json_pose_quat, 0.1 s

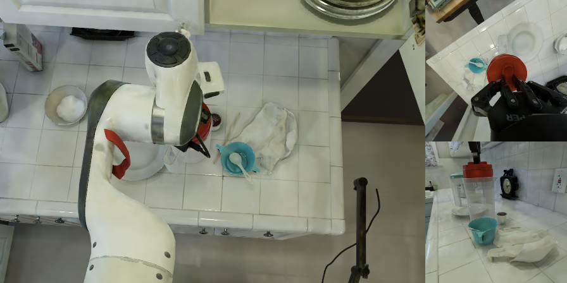R 547 -52 481, 3 -2 -100, 50 87 0, 26. Camera 229 -123 1378, 27 0 -96, 2 -100 0
{"arm": {"position": [0.547, -0.052, 0.481], "rotation": [0.018, 0.260, 0.966, -0.003], "gripper": 0.026}}

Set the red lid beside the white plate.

{"arm": {"position": [0.540, -0.041, 0.513], "rotation": [0.008, 0.283, 0.959, -0.007], "gripper": 0.000}}
